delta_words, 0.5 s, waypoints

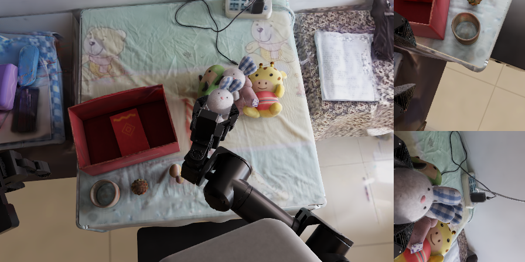R 71 872 345, 32 42 85, 94 -1 -34, 70. L -401 781 99, -1 100 0, -91 -1 -42, 55. Camera 992, 0 96 28, 100 0 0

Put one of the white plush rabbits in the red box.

R left 10 up 78 away 14 tipnear 3 ccw 34 close 41 L right 0 tipaway 0 open 1
